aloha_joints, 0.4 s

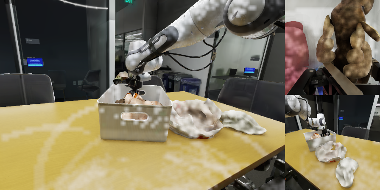R joints 22 56 -4 -66 -4 130 141, 764 245 58, 17 -6 -98, 86 -48 18, 63. Camera 20 549 334, 87 -41 -26, -41 -91 6
[0.387, 0.975, -0.078, -1.151, -0.067, 2.265, 2.465, 0.72]

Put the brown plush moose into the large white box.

[0.385, 0.980, -0.079, -1.139, -0.065, 2.259, 2.463, 0.27]
